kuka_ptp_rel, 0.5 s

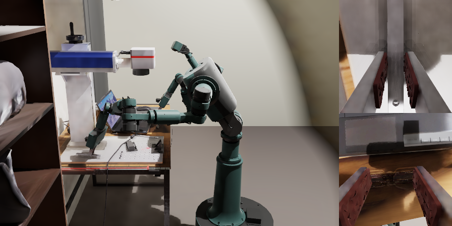R joints 149 -108 41 124 -22 -132 -146, 536 -234 101, 49 0 -87, 0 -100 0, 35. L joints -44 60 28 -90 -77 57 -63, 788 328 50, 36 2 -93, -3 -100 -3, 14. Base. Head 17 64. Camera 111 1826 855, 16 -93 -34, -99 -17 0

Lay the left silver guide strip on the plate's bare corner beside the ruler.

R: GRIP(34.0)
L: PTP_REL {A1 1.10, A2 0.21, A3 0.46, A4 0.47, A5 0.82, A6 -0.97, A7 0.00}
L: GRIP(25.6)
